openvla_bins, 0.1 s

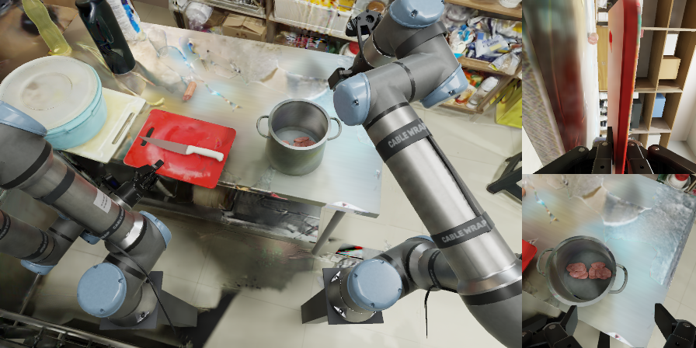R 232 -222 821, -8 17 98, 97 -20 12, 88. L -346 -33 1092, 60 -71 36, 0 -45 -90, 9. Camera 1022, 1 -46 -89

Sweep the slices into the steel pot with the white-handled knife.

128 128 128 128 128 128 254 128 130 131 128 128 127 0
